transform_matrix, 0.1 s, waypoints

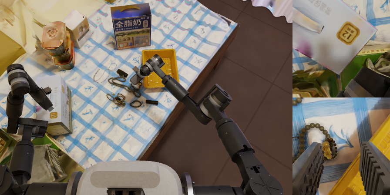R 695 0 109, 42 13 -90, 67 -71 21, 28. L 419 425 324, 0 1 -100, -70 -71 0, 80. Camera -31 -48 1345, 43 1 -90, 1 -100 0
right matrix: 0.611 0.669 0.423 0.695 0.691 -0.712 0.129 0.000 0.388 0.213 -0.897 0.109; gripper: 0.028
left matrix: 0.714 -0.701 0.001 0.419 -0.701 -0.714 0.005 0.425 -0.003 -0.005 -1.000 0.324; gripper: 0.080

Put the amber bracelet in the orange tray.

right matrix: 0.550 0.721 0.421 0.689 0.749 -0.649 0.132 0.003 0.368 0.243 -0.897 0.098
left matrix: 0.714 -0.700 0.003 0.419 -0.700 -0.714 0.006 0.427 -0.002 -0.006 -1.000 0.325
